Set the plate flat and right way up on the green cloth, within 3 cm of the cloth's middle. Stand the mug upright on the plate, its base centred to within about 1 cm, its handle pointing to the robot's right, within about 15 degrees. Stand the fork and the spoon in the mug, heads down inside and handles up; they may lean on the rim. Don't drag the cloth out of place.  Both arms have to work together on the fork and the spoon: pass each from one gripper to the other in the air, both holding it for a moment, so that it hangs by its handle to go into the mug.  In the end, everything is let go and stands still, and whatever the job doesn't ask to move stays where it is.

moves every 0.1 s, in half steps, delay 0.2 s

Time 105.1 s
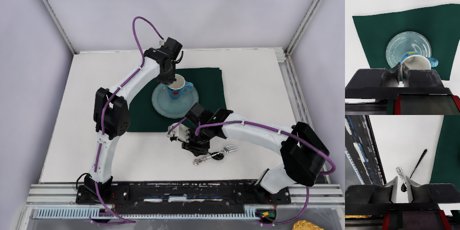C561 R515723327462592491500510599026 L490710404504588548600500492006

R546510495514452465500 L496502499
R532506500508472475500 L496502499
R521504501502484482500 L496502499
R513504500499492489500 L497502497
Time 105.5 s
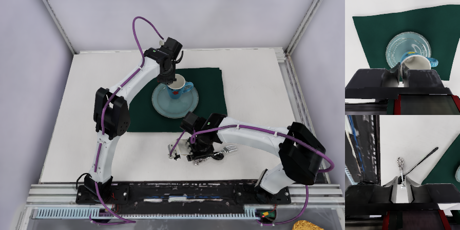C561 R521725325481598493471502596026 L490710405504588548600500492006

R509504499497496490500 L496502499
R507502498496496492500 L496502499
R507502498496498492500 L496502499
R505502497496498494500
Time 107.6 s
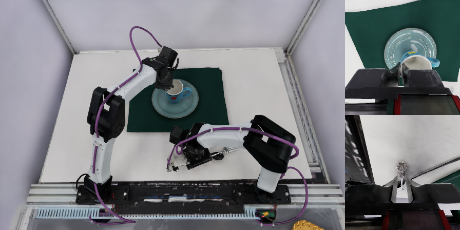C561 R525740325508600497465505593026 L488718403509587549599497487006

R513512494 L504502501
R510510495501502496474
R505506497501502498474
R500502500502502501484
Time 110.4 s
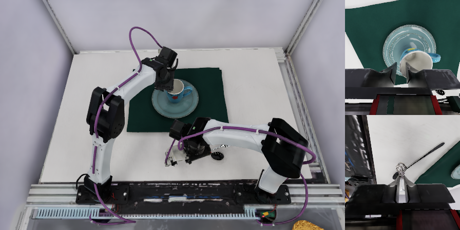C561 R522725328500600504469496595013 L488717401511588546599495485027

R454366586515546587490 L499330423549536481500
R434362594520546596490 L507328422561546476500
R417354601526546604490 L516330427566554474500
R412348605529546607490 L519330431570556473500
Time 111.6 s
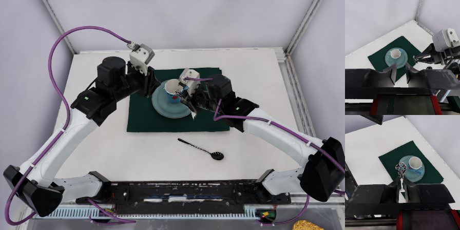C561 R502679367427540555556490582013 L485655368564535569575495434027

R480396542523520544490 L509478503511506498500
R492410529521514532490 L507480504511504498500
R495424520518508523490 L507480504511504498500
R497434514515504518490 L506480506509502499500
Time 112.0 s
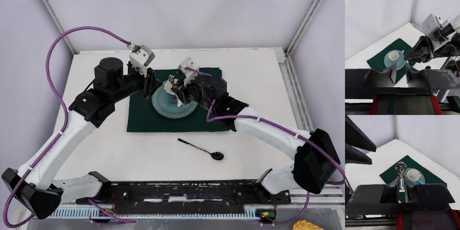C561 R496671374428521566567498574013 L487654366568532566571496430027

R496440511514504515490 L504480506509502499500
R496442511514502513490 L503482503507500498500
R497446509514502513490 L503486503
R497452508511502510490 L501488503
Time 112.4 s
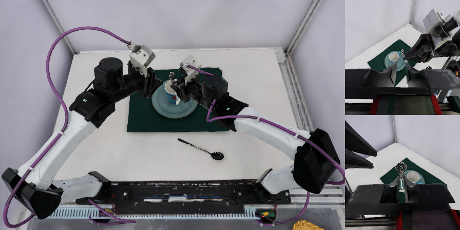C561 R496669375429518568569500572013 L487653366568530566570498429027

R498462506510502508490 L500492500
R501472504507500504490 L500494500
R500484500 L500494500
R501494498 L500494500
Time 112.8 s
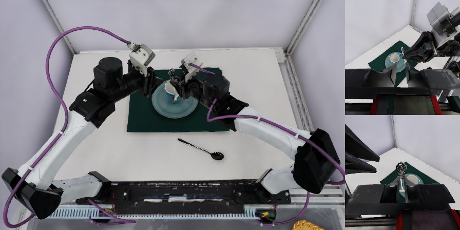C561 R496664376429511569570499572013 L487652367569529567570499429027

L500496500
hold
hold
hold
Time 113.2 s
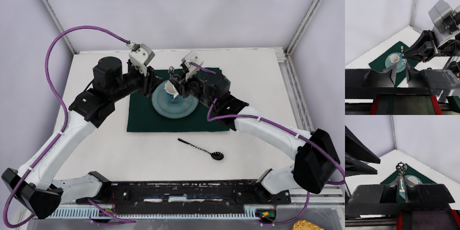C561 R495662377429509570570499572013 L487651367569528567570499429027

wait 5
L521502513
L543504527
L562510547
L572524562
L556528559
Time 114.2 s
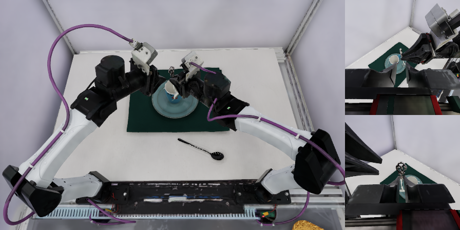C561 R496662377429510570570499572013 L491650368570528566569500428027

L542518550
L523504531
L513496517
L508496509
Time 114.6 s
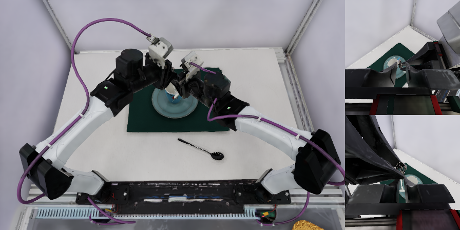C561 R496663376429511569570499572013 L499654376568530566570500428027

L506500506
L506502506
L506504506
L504506506498500499472
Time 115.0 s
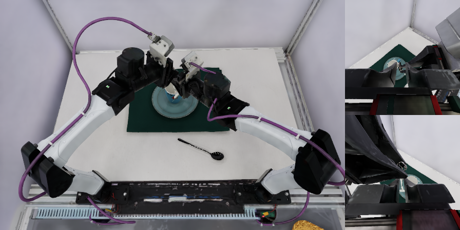C561 R496663376429511569570499572013 L500653376569529567570500428027

L501506503498500499472
L500502500498500499483
L495502503
L497502503
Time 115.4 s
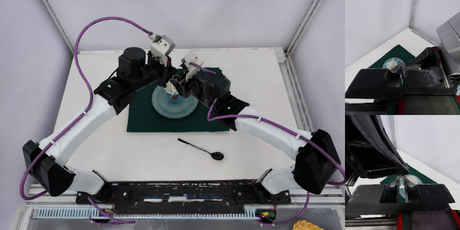C561 R496663376429511569570499572013 L501654377569528566570498428003

L497504503
L497502503
L497502501
L497502501
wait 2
R499498502499500502519
R499498502499500502519
R500498500499500502518
hold
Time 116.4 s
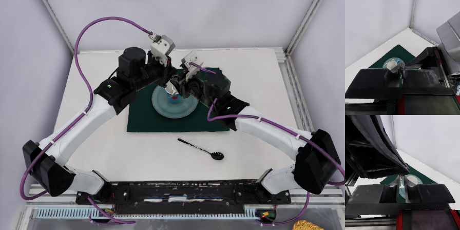C561 R496662376429510569570499572021 L501654377569528566570498428003

R500510500 L497498497
R502510501 L497496497
R502510501 L499496497
R517524482 L499496497
R533536465 L499496497
R556556441 L502498520502486501498
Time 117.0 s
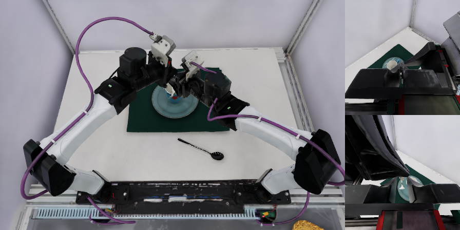C561 R495661376428508569569499572031 L501655377569529566570498428003

R568570430 L505500540502472501498
R558562441 L513506580504446499498
R542552457 L525518606503428499498
R522538480 L527522615503420497498
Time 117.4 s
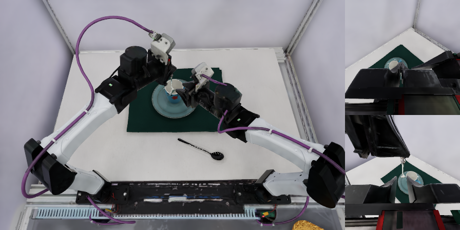C561 R504666368428509569569499572031 L500654380564529572575500433003

R511536493 L515516611504418495498
R504534499495502496500 L499502584507430492498
R504534499495502496500 L492488561508444490498
R504536499496502494500 L490486530507464492498
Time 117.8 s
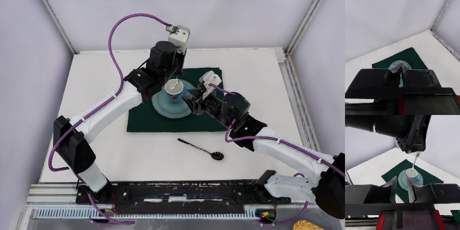C561 R507667364428507569569499572031 L506659397536531588592504461003

R504536499494502494500 L496488513505478491498
R504532501494502494500 L499498502502488494498
R503520503 L504504499500494494498
R501516503 L509504499499496496498
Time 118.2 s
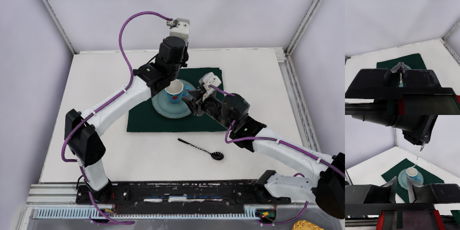C561 R507669363428508569569499572031 L503657403520527594597504478003

R501514503 L511504498
R501512503 L511504498
R499510502 L509506499
R502508501 L504504501
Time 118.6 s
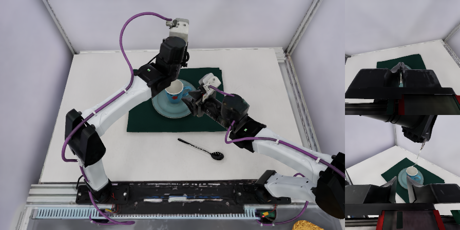C561 R507671363428509569569499572031 L504657403519527594598503480003

R502506501
R502504501
hold
hold
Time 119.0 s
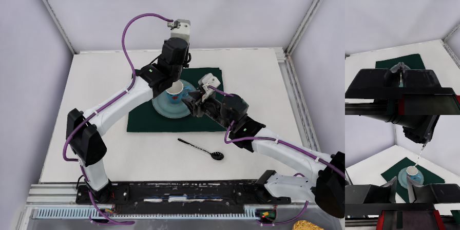C561 R507671363428509569569499572031 L505658403519527594598502480003

hold
hold
hold
hold
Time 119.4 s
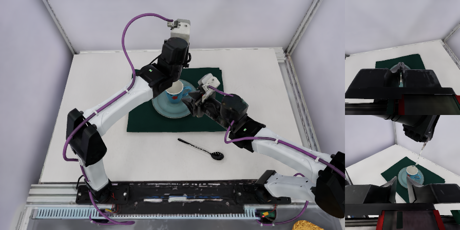C561 R507672363428510569569499572031 L505658403519527594598502480003

hold
R513514494493498489500
R523530487484494478500
R544554475469490460500
R556562464460484449500
R557572450452478437500 L500522506495500503498
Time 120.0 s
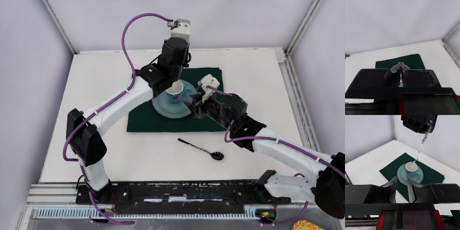C561 R510677363430519569570499571031 L505658403519527594598502480003

R555594436442474428500 L501546515490498505498
R539624422435470419500 L504578525483498507498
R530650413428470414500 L504604531478498507498
R511660405428472414500 L500612530477498507498
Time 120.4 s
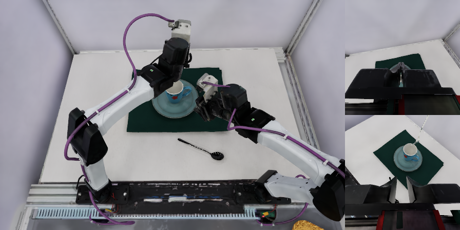C561 R518687360437552558566495575031 L505660404518528594598503480003

R497652398432474416500 L497610527475498504498
R490622412444478428500 L497598520478498503498
R492596430455484438500 L499594515478500501498
R500560451469490456500 L499582510482500502498
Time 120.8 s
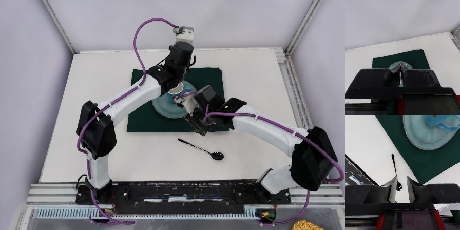C561 R518713348463590524553500585031 L506675409515537592598505482003

R500534464479494470500 L497570508485500501498
R499510477487498483500 L495550503487500500498
R501496484492500491500 L494534498490502499498
R499488489496500494500 L495524496492502499498
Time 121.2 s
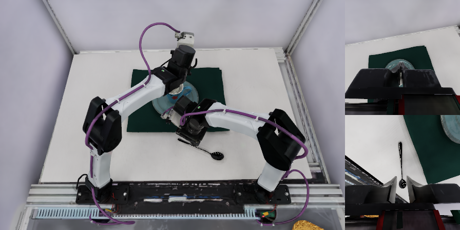C561 R517726341484599506548502588031 L507685411514543589598505483003

R497488490 L496522494494502500498
R496488492 L496522494494502500498
R494490492 L496522494494502500498
R496492492 L496520494494500500498
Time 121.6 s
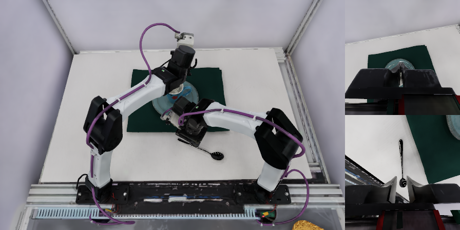C561 R517726340486599505548502588031 L507686412514544589598504483003

R500496494 L495516496
R502500494 L495510496
L494508498
L494506498
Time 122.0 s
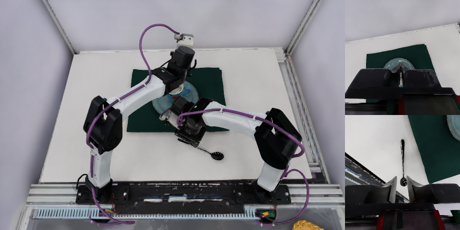C561 R517725339487599504547503588031 L507687411515545588598503482003

L496500499
hold
hold
hold
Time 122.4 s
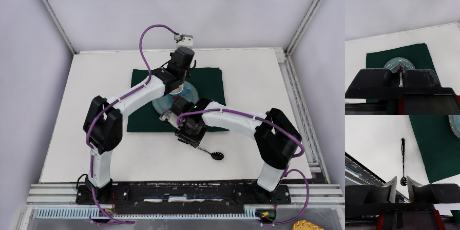C561 R517725339488599504548503588031 L506689411514546588598503482003

hold
hold
hold
R505520504493498489494 L500496500500500500528
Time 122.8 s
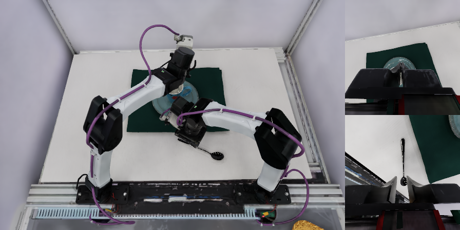C561 R517725339488599504548503588031 L506689411514547587598503482003

R509540505487496475494 L500496500500500500528
R513564504482496466494 L490488480505512497523
R522574503481494464500 L480480459508524496500
R524566498487494475500 L462454419511544491500
R520554498494494485500 L454404398523562482500
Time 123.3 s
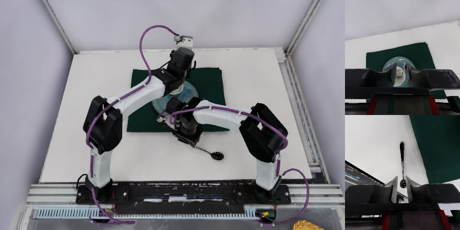C561 R516733340497600497548504588025 L505692409515548586598504481029

R513528500500496494500 L460348387530566474500
R510514501 L471320387532566473500
R511512499 L484322387529560476500
R514510496 L484352380522558486500
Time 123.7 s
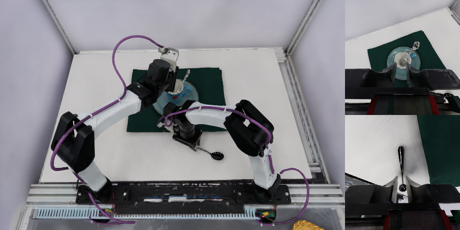C561 R518740340505600493548504588025 L494684393535545582592501461029

R514510496 L478398383510552497500
R515510494497496495500 L477424389504548501500
R512508496497496495475 L485448413501538504500
R510506497499498497475 L492454430501532503500
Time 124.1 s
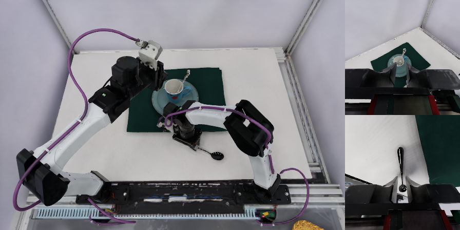C561 R518740340505600494547503588025 L489657377558528577580498441029

R507504498499498497486 L502468456501524503500
R505502497 L505480472502518501500
R505502497 L505486485502512501500
R505502497 L506486489503510499500
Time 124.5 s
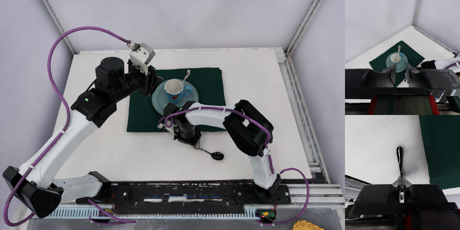C561 R519741340506600493546503588005 L487652369565529570573498432029

R505502497 L505482491504508499500
R505502497 L507480492505506497500
R505502497 L506480494505506497500
R505502497 L504484495505504497500
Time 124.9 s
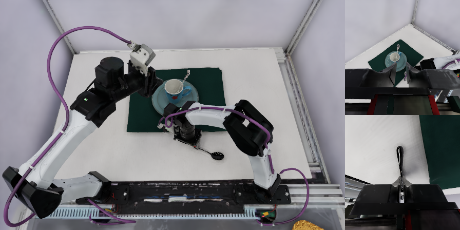C561 R519741340506600493546503589005 L487653367567531567571498430029

R505502497 L503488497
R505502497 L501492498
R504502499 L500494500
R505502497 L500496500
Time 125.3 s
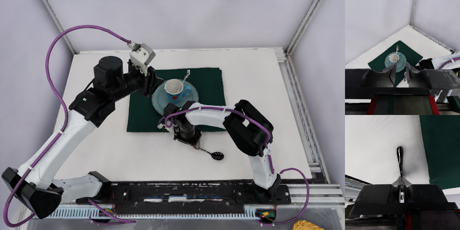C561 R519741340506600493546503589005 L488651367569529566570498428029

R505502497 L502496501
R505502497 L501496503
R504502499 L499496502
R505502497 L499498504
R505502497
R505502497
R505502497
R505502497
R505502497
R505502497
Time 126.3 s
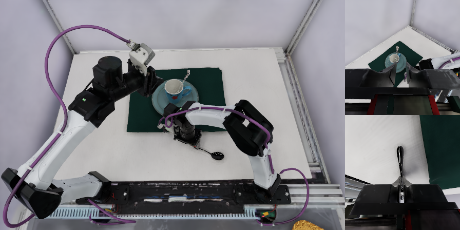C561 R519741340506600493546503589005 L488650367569528566570499428029

R505502497
R504468499
R504436499
R501398504504502506496
R494362511507504511496
R480334535526508534496
R469324553540512551496
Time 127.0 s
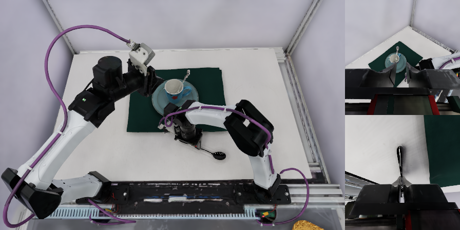C561 R520739339509599491545504589005 L488650367569528567570499428029

R469334566550516570496
R465346579557518581496
R456364586561518588496
R439368593563516593496
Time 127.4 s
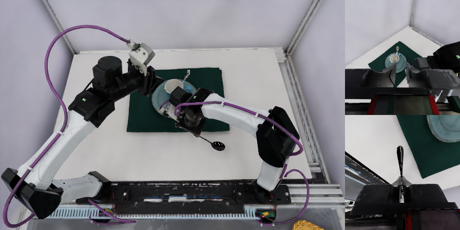C561 R518715345487599510549497587005 L488650367569528567570499428029

R419360601568514599496
R406346608573514603496
R398334609574514605496
R394322608573514607496
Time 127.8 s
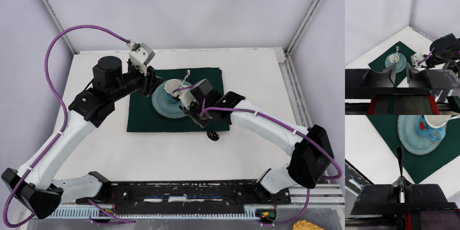C561 R515702356457582538557492582005 L488650367569528567570499428029

R399318599571512602496
R407316589567512596496
R425330572556510583496
R441350556546506569496
